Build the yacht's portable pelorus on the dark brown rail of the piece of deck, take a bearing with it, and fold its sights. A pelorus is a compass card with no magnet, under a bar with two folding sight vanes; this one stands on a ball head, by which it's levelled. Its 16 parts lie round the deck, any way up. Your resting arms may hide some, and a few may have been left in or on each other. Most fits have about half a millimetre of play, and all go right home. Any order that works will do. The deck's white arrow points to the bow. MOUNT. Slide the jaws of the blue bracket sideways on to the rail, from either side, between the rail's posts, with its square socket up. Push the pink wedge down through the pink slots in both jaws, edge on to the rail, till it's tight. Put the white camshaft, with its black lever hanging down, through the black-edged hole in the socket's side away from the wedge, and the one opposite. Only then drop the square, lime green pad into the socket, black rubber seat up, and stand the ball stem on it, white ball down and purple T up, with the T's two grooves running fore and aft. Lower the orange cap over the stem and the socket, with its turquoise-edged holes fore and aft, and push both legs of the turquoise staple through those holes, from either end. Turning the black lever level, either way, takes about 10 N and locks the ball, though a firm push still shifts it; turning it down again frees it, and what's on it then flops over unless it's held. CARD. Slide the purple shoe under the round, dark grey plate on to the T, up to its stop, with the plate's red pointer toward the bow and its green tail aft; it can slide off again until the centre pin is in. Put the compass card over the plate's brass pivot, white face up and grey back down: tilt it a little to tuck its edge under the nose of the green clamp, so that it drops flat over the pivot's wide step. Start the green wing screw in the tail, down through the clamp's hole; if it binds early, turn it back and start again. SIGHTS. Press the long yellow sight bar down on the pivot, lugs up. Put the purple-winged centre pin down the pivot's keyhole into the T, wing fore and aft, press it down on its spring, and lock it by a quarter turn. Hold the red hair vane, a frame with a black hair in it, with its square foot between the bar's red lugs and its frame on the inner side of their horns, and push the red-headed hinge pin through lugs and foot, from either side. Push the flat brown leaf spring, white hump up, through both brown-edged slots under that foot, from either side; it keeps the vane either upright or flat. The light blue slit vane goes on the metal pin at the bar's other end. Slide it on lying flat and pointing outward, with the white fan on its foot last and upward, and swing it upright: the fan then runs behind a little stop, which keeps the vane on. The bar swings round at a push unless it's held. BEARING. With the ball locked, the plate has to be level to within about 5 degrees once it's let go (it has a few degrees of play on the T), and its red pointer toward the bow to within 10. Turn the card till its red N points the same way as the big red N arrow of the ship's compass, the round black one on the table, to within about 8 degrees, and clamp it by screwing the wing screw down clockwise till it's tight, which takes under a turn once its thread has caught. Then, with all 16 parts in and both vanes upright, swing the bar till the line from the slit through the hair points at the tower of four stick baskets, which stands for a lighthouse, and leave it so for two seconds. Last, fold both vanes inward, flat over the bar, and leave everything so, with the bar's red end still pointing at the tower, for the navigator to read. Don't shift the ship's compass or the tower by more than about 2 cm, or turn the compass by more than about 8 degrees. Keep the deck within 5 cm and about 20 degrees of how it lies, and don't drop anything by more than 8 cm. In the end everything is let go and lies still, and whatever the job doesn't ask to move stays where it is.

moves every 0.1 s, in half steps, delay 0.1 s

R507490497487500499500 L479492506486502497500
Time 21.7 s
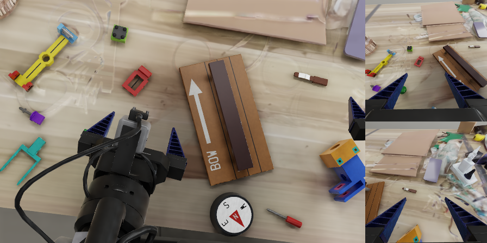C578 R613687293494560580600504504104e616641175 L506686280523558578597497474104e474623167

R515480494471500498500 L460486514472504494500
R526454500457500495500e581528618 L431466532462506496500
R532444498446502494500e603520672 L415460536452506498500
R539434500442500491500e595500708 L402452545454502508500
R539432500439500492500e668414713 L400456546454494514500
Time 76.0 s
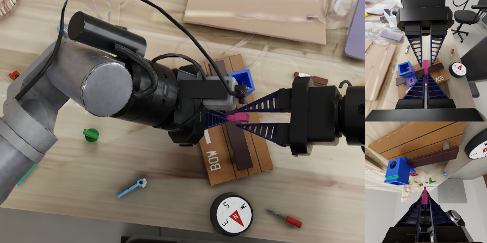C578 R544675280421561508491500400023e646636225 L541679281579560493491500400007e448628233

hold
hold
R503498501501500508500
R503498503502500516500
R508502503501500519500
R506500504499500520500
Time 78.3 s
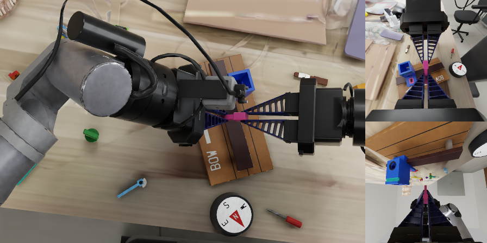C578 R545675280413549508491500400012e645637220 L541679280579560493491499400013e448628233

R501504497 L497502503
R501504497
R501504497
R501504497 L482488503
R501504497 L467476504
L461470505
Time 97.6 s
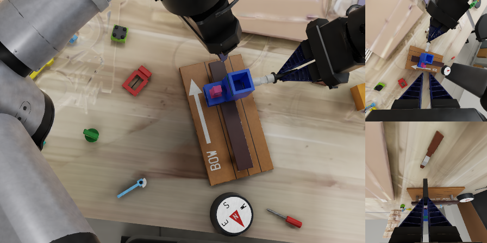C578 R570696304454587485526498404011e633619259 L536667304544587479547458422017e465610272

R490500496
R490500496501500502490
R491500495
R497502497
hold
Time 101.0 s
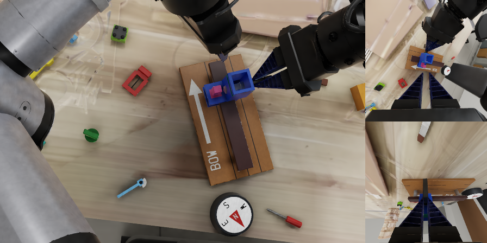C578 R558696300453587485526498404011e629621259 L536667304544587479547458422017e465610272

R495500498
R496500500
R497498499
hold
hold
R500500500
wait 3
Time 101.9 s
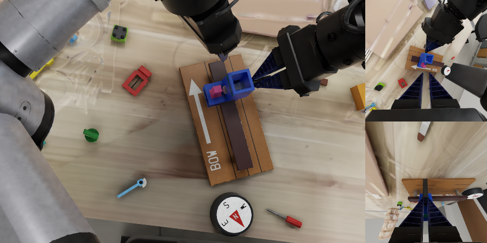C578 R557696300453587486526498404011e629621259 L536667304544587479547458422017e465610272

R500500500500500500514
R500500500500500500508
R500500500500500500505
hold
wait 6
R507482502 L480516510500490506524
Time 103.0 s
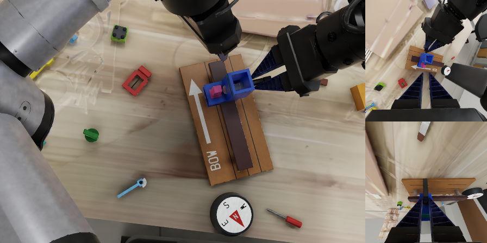C578 R557696300453587485526498404018e629620259 L536667304544587479547458422017e464610272

R515462505 L461530522501480514524
R515426494510478503500 L432550535501468523514
R505402479517458506500 L419560545503460529500
R490394465523440510500 L409566547502458532500
R488402458526432511500 L413566545502458532500
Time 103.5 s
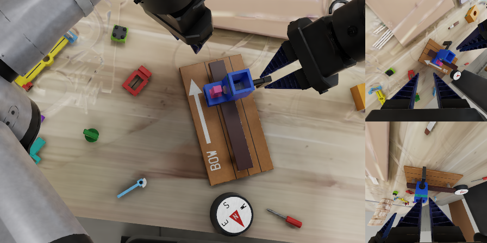C578 R558681297453587482546506412018e633615261 L522677312532594491572470437041e462610271

R485414456528428510500 L409566547502456532500
R487424456530428510500 L413564545502458532500
R489446461525438509500e488484513 L424556541502464527500
R491462467520448507500e487488511 L437548536501468523500
R490476474515460505500 L450536526500476517500
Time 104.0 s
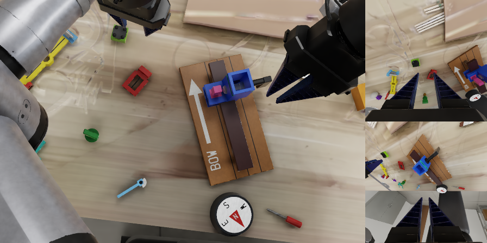C578 R555663286459588475586529458018e633608265 L500693324507600500594494468041e464611272

R489482478512470504500 L464526518501482513500
R497494486505486502500 L480514510500490506500
R500498494 L497504503
L500500500
hold
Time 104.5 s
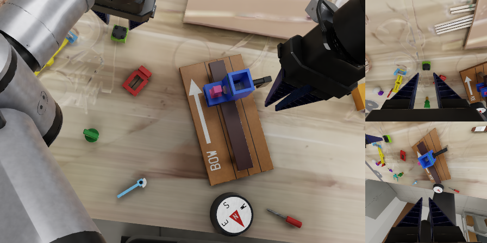C578 R553660282461588474591533475018e631607266 L494697327499600501598501478041e468612273

hold
L501516497
L500532496
L498526494
L496520495497498499500
L497522499
L499524498
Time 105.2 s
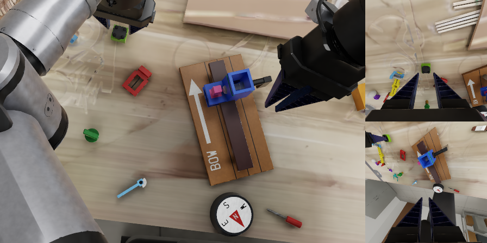C578 R553660282461588474591533475018e631607266 L494702327500600500598500478041e469614273

L497520497
L497514497
L497512497
L499512498
L497514499
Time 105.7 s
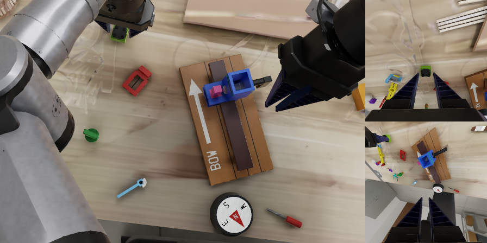C578 R553660282461588474591533475018e632607266 L494706326501600500598499479041e471615273

L497510499
L497508499
L500510500
L499508498500500500460
L497502499500500500460
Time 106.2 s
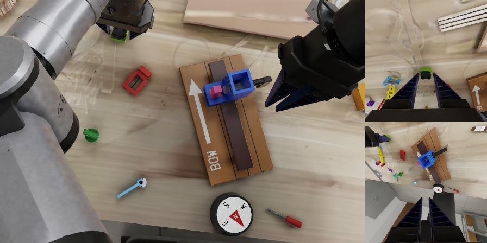C578 R553660282461588474591533475018e632607266 L494708326501600500598499479035e472616273

L497500499500500500473
L500500500500500500473
L500500500500500500473
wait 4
R505510502501508514500 L500478500
R512518504505518528500 L502456499
R525530503506532547500 L533432485502520499490
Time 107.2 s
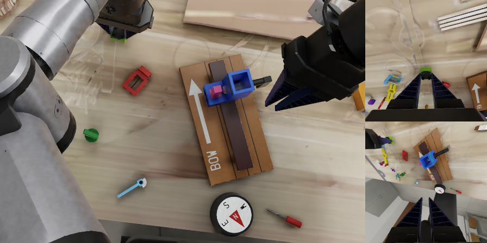C578 R554661283454586477587540472018e636610261 L493706326500600500598500479028e471615272

R527534504509540561500 L567418469502538499490
R538542502508544564500 L594420454499550498490
R533538502508544564500 L597426453500556500490
R531536503505540556500 L602434449502558499490
R528534506502536549500 L608438446502560499490
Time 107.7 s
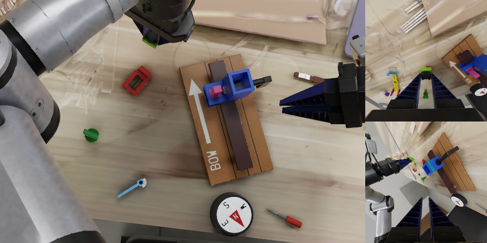C578 R561668284413549506542579455018e653627228 L512687317500600500584500445028e469610274

R518524508501526536500 L609446444500562500490
R515520505501520525500 L609448444502562499490e553466535
R506508504501510514500 L608458442502562499490e562460536
R501506502498504505500 L610464446503564501490
R497498503 L581496459500546500490
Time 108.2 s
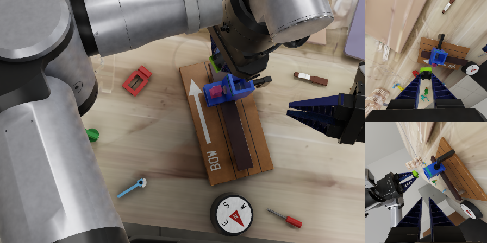C578 R565673284406527522513587452018e648636212 L540675303501600500542500409028e480604281

R496498501 L544520476500526500490
R496498501 L513532490501508502490e515492505
R496498501 L505528496e506488504
L495514504
L497504503
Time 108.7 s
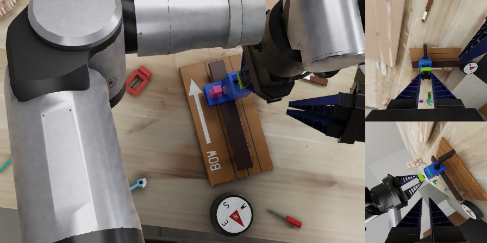C578 R565673285406526523513587452018e648636212 L549679298501600500526500403028e489603283

hold
hold
L498504501499500503490
L496508501
L496510500498500505490
L496508500
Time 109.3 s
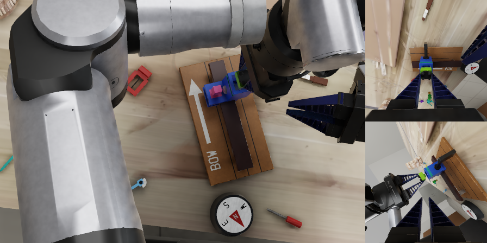C578 R565673285406526523513587452018e648637212 L548680298499600500526500403028e489603283

L497508499
L500510500e501488504
L500514500e501488504
L497506503
L498504501
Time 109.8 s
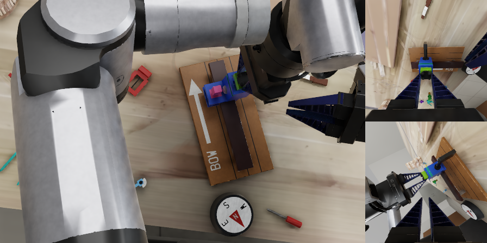C578 R564673285406526523513587452018e648637212 L548682298498600499526500403028e490602284

L500504500
L500506500
L500508500
L500508500
L500506500
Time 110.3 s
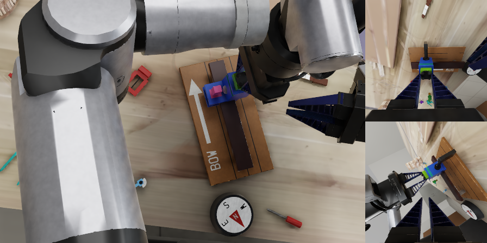C578 R564673285406526523513587452018e648637212 L548683298498600499526500403028e491602284

hold
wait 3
L500502500500500500514
L500502500500500500510
L500502500500500500508
hold
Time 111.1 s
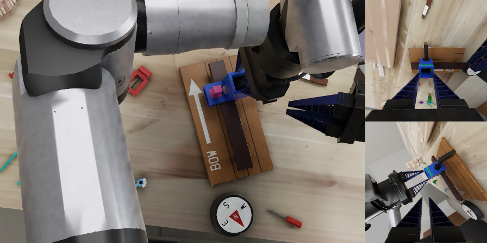C578 R564673285406526523513587452018e648637212 L548684298498600499526500403037e491602284

hold
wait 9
L497482499
L497462499
L458460504505488496500
L416470505507474491500
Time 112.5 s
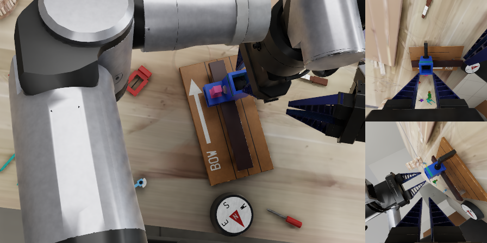C578 R564673285406526523513587452018e648637212 L546680298499600500528500404037e489601284

L436488502504482494500
L486494497
L507498495
hold
hold
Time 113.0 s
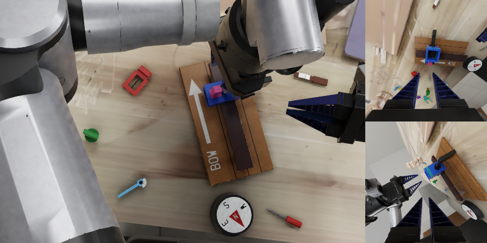C578 R564673285406526523513587452018e648637212 L537677299502600502537502407037e477600282

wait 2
Le502528493
Le504556483
Le508568477
Le513572473
hold
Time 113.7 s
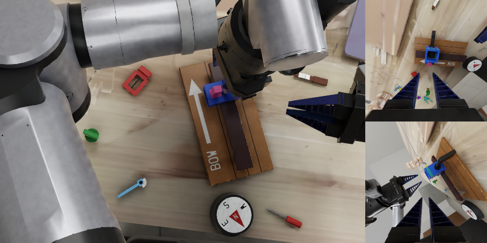C578 R564673285406526523513587452018e648637212 L538677299502600503536502407037e478607279

L494500500
L493498503
L494500502
hold
hold
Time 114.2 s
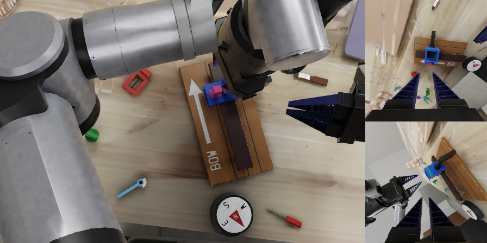C578 R564673285406526523513587452018e648637212 L537677299502600502537501407037e479612277

hold
hold
hold
L449504503505486496500
L401506505508470493500
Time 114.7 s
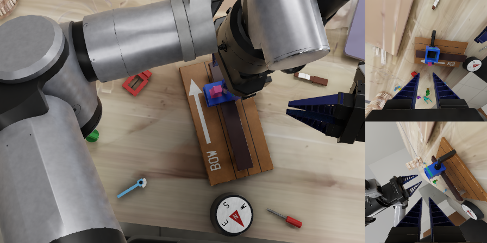C578 R564673285406526523513587452018e648637212 L536677299502600503539502408037e476612276

L377510504509464490500e368468443
L385510503511464489500e375458433
L380514502510464492500
L384518501509466490500
L383520503511466489500
